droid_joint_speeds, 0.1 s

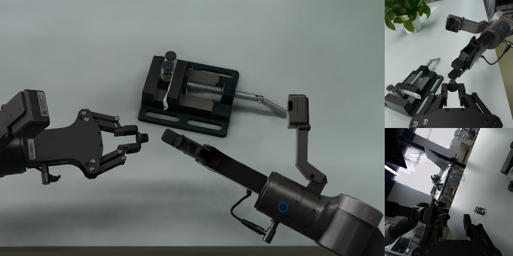R joints 19 25 -33 -82 89 30 22, 502 3 119, 49 87 3, 37 -18 -91, 32. L joints -77 47 113 -74 -72 -33 -39, 497 61 128, 23 -96 -18, -96 -20 -19, 18. Camera 155 8 735, 51 -4 -86, -1 -100 4

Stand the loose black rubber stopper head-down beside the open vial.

[0.02, -0.20, 0.05, 0.39, 0.38, 0.27, 0.36, 0.56, 0.49, -0.39, -0.26, 0.77, -0.48, -0.79, -0.67, 0.82]
